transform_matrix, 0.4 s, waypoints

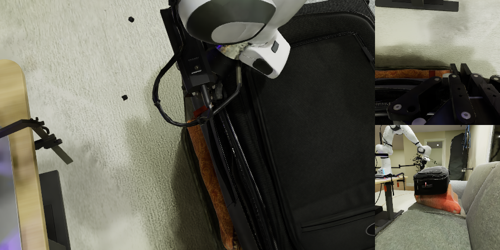R 470 91 359, -39 4 -92, -3 100 6, 10. Camera 374 -244 1049, 10 36 -93, 96 -26 0
matrix: -0.918 -0.027 -0.395 0.470 -0.048 0.998 0.041 0.091 0.393 0.057 -0.918 0.359; gripper: 0.010

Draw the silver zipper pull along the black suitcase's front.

matrix: -0.899 -0.015 -0.438 0.475 -0.046 0.997 0.060 0.029 0.436 0.074 -0.897 0.353; gripper: 0.000
